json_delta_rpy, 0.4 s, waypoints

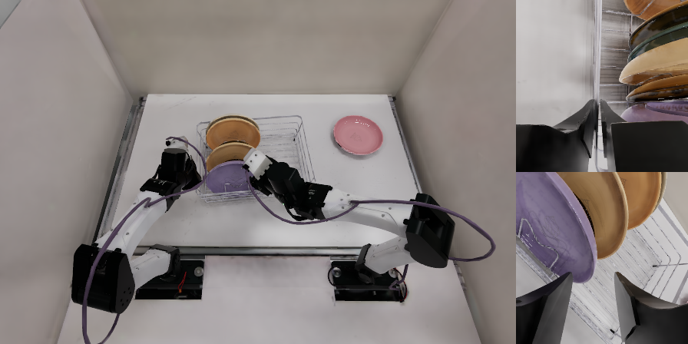R 263 18 191, 73 54 -42, 68 -60 42, 45. L 288 238 111, 71 -10 -69, 14 -95 27, 5. Camera -170 26 940, 50 1 -87, 1 -100 0

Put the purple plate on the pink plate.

{"right": {"position": {"x": 25.8, "y": 19.4, "z": -18.0}, "rotation": {"roll": 0.2, "pitch": 0.2, "yaw": -0.5}, "grip": 0.50}, "left": {"position": {"x": 0.1, "y": 0.1, "z": 0.0}, "grip": 0.00}}
